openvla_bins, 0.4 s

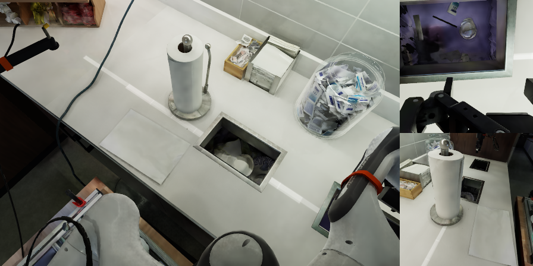R 497 182 717, -2 46 89, -77 -58 28, 87. Camera 853, 1 -46 -89

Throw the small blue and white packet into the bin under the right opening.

128 128 128 128 128 128 254
